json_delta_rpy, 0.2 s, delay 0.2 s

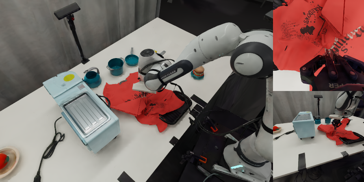R 614 -56 38, -3 1 -100, 92 38 -3, 12. Camera 334 481 893, 32 -50 -81, -83 -56 2

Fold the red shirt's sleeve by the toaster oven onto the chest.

{"arm": {"position": {"x": -0.2, "y": -0.1, "z": -0.3}, "rotation": {"roll": 0.0, "pitch": 0.1, "yaw": 0.2}, "grip": 0.00}}
